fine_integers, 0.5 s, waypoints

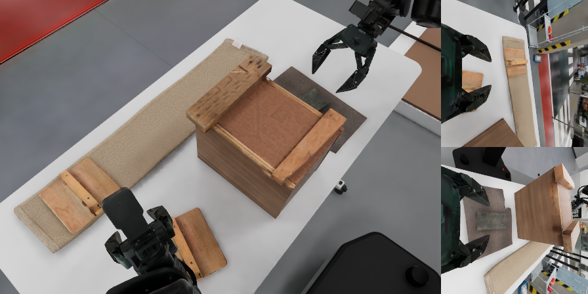R 458 -254 75, 11 68 -72, 99 -16 0, 83. L 530 340 87, 69 -12 -72, -17 -99 0, 70. Camera 234 389 780, 36 -38 -85, -73 -68 0
45759,-25388,7495,-19308,-16431,-7796,8343,53027,34040,8658,28414,-2453,11501,6968

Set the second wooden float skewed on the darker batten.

45755,-25387,7471,-19299,-16454,-7792,8365,39252,31244,7904,27549,-4563,11424,6988
